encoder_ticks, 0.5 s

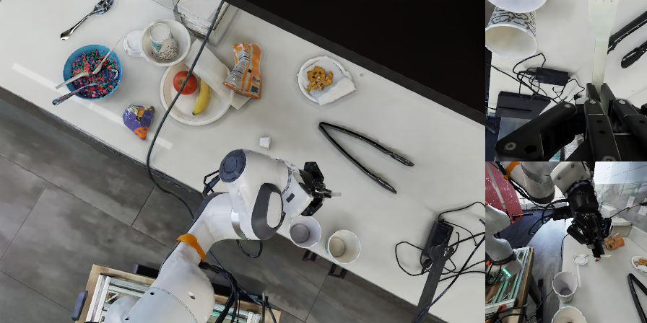R joints -24 -19 -2 -140 -52 135 91, 425 -317 242, 9 -65 -75, 99 12 1, 9. Camera 230 -147 1392, 19 4 -98, 23 -97 1
1772,1836,2029,453,1453,3587,3083,9

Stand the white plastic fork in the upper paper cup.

1604,1815,1952,415,1043,3765,3233,0
